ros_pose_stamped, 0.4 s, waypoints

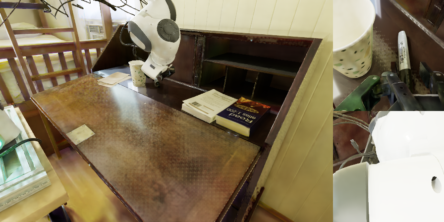R 614 -68 42, 42 62 -66, 82 -57 0, 39. Camera 76 -655 309, 62 61 -49, 70 -71 1
pose: {position: {x: 0.6140, y: -0.0680, z: 0.0419}, orientation: {x: -0.807, y: -0.424, z: -0.363, w: 0.191}}
gripper: {position: 0.0386}

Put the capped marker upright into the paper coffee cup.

pose: {position: {x: 0.6269, y: -0.0512, z: 0.0165}, orientation: {x: -0.805, y: -0.432, z: -0.360, w: 0.190}}
gripper: {position: 0.0389}
